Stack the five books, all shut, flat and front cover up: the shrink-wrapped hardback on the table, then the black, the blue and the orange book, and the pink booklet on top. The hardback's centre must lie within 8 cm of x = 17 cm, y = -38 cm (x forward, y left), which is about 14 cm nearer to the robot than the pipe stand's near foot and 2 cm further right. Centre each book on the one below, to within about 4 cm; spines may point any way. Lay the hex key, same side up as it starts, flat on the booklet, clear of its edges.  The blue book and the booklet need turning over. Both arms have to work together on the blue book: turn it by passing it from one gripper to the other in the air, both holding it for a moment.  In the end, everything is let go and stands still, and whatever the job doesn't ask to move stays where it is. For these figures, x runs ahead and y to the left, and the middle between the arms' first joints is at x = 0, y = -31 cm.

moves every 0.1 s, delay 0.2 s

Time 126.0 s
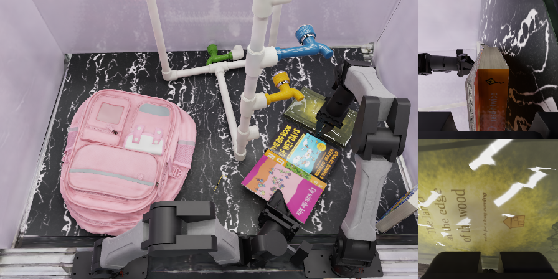C560 R579737388488599490581504441000 L544728339558522578485598484030

R500504508503500499500
R500504508503500499500
R500504508503500499500
R500504507503500499500
R499504507503500499500
R499504507503500499500
R499504507503500499500
R499504507503500499500
R498499507503500500500
R498495506503500500500
R496495503
R494495500
R493496498
R493495496501499501500
R492494493498499502500
R491494490496499503500
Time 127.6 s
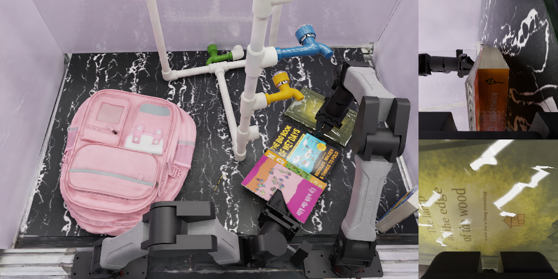C560 R579738388490599492581503441000 L544728339558522578485598484030

R491494489496499503500
R492493489496500503500
R493493488495500503500
R494493488495500503500
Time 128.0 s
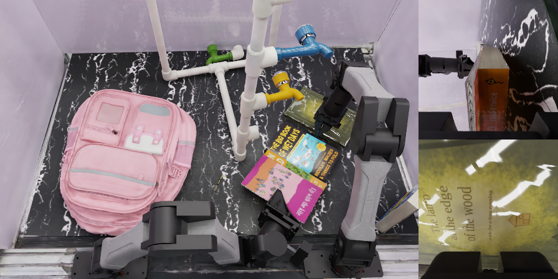C560 R578738388490599492581504442000 L544728339558522578485598484030

R494493488495500503500
R494493488495500503500
R494493488495500503500
R495494489496500503500
R495494490496500503500
R495494490496500503500
R495494490496500503500
R495494490496500503500
R496494491497500502500
R496495491497500502500
R497495491497500502500
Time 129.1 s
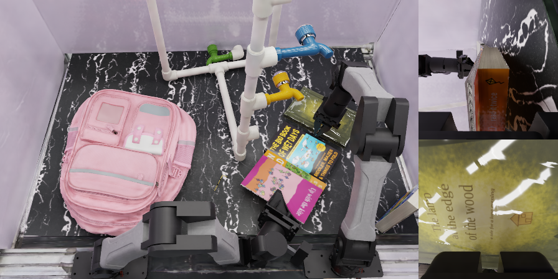C560 R578738388489599492581504441000 L544728339558522579485598484030

R497495492497500502500
R497495492497500501500
R498495492497500501500
R498495493497500501500
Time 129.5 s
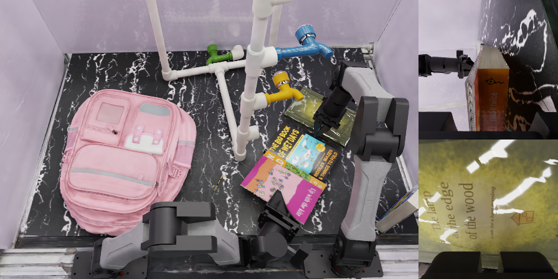C560 R577738388488599491581504441000 L544728339558522579485598484030

R498495493497500501500
R498495493
R498495493497500501500
R498495493
R498495493497500501500
R498495493
R498495493
R498495493
R494495486494500503500 L501500501
R489494479490499504500 L502500501
R488492477489499505500 L502500502
R486489475488499506500 L502500502
R485486475488500506500 L503500502
R485483475488500507500 L503500503
R485479474488500507500 L503500503
R484475474488500507500 L503500503
R484471474489500507500 L503500503
R484468473489500507500 L503500503
R483468473490500506500 L503500503
R484470474490500505500 L503500503
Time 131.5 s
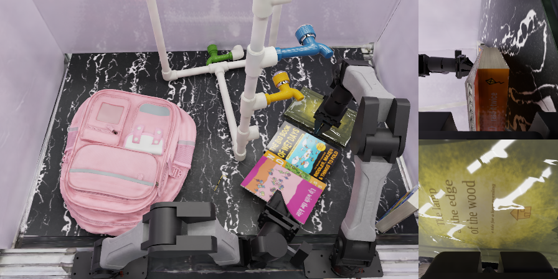C560 R577734388488599493581505441000 L544728339558522579485598484030

R483473474490500505500 L503501503
R484477474490499504500 L504501504
R485482476490499504500 L505501506
R486487477489498504500 L507501507499501500490
